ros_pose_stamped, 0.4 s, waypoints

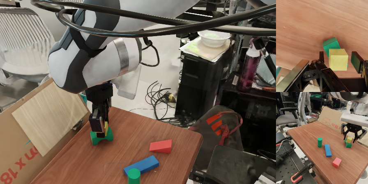R 633 -132 50, -1 -1 -100, -37 93 0, 53. Camera 284 324 574, 38 -72 -58, -89 -46 0
pose: {position: {x: 0.6331, y: -0.1322, z: 0.0501}, orientation: {x: 0.190, y: -0.982, z: 0.003, w: 0.005}}
gripper: {position: 0.0535}

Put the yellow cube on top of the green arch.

pose: {position: {x: 0.6344, y: -0.1310, z: 0.0820}, orientation: {x: 0.191, y: -0.982, z: 0.001, w: 0.005}}
gripper: {position: 0.0753}
